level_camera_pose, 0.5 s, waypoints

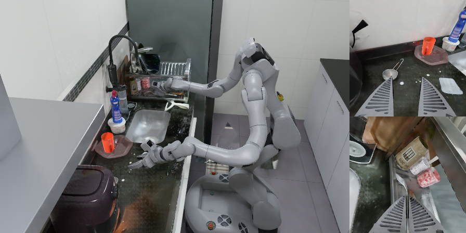R -163 1228 2137, -44 58 68, 21 -67 71, 3. L -218 1170 1268, -69 60 41, 49 -3 87, 70. Camera 1327, 0 56 83, 100 0 0
R459807784456558568521433571003 L446793567431560541549497587070

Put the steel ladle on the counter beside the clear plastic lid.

R463799736443574536516468593000 L468796587427537557541457581070
